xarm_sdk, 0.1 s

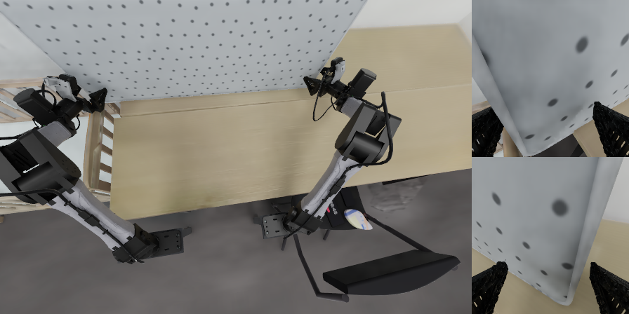R 560 -446 95, 85 47 -22, 47 -88 -6, 94. L 577 414 94, 87 -46 -21, -47 -88 0, 94. Camera 53 -5 711, 29 -11 -95, -14 -99 7
right.set_servo_cartesian([559.6, -446.1, 95.2, -165.5, -76.7, 14.2])
right.set_gripper_position(850)
left.set_servo_cartesian([576.6, 413.5, 94.4, 179.6, -78.0, -27.4])
left.set_gripper_position(850)

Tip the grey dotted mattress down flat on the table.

right.set_servo_cartesian([553.2, -464.2, 152.1, -166.0, -81.2, 14.0])
left.set_servo_cartesian([565.5, 414.5, 148.9, 170.2, -81.3, -19.7])
